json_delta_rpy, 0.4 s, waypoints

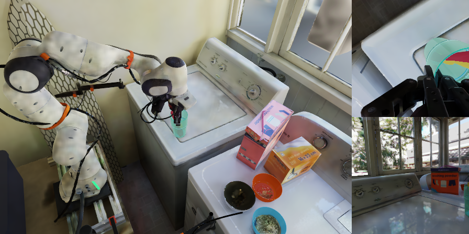R 446 -71 130, 7 5 -100, 51 86 8, 7. Camera 90 -729 899, 33 63 -70, 89 -46 0

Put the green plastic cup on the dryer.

{"arm": {"position": {"x": 1.0, "y": 2.1, "z": 9.6}, "rotation": {"roll": -0.4, "pitch": -0.1, "yaw": -0.5}, "grip": 0.00}}
